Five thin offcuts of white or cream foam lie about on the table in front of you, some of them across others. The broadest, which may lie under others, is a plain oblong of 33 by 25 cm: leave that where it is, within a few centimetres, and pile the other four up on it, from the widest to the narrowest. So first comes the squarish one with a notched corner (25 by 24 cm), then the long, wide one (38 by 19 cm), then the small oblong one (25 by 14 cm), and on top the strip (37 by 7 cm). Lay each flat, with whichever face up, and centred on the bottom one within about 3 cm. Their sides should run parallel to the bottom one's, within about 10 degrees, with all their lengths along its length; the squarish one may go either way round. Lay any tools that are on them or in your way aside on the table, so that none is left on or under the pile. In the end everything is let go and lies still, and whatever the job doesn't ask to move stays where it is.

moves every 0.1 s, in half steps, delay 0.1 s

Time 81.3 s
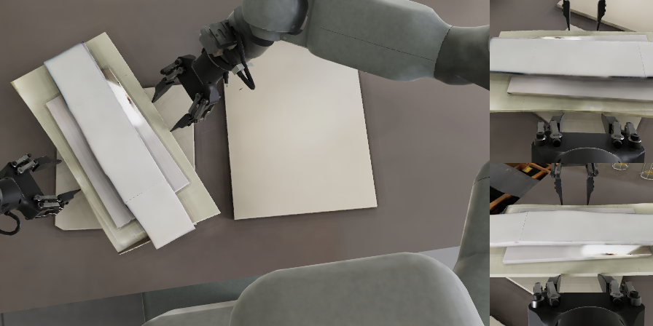C581 R464798315442572462445500583060e590714308 L427799290546583532557500418060e372690196

R490492488 L514492504
R490494488 L514492504
R490494488 L514492504
R490494488 L514492504
R493492483498506502500 L511490508502508498500
R493490479498512502500 L509488509500514500500
R501488468497524504500 L505486521500528502500
R504484460499536504500 L504486529500540502500
R508486447499548504500 L504486537500552502500
R507484440499552504500 L506490539499556504500
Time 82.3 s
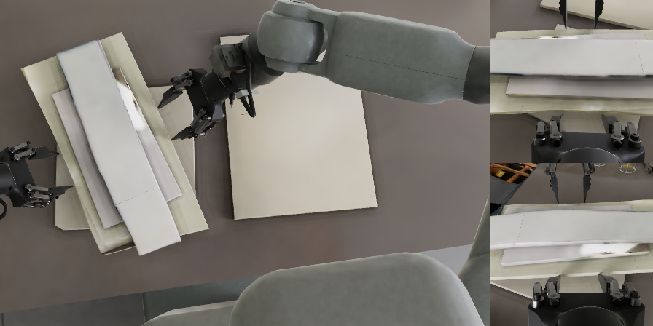C581 R466798312435573477466500594061e599716304 L425798293548585519538500408061e371695202

R503502440497542506500 L513508536502548502500
R496516449499532506500 L514526528502538502500
R493532469499518506500e503516490 L515540510498524500500
R489538478497506506500e491502507 L516546502498512498500
R490532488 L516538498
